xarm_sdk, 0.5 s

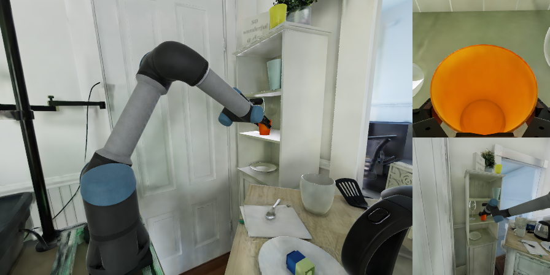R 801 186 306, 75 -11 -65, -14 -99 0, 68. Camera 7 -458 434, 51 84 -18, 85 -53 -4
arm.set_servo_cartesian([801.2, 185.6, 306.0, -179.8, -49.6, -8.4])
arm.set_gripper_position(675)

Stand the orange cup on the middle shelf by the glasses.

arm.set_servo_cartesian([801.3, 185.2, 305.7, -179.9, -49.6, -8.4])
arm.set_gripper_position(850)
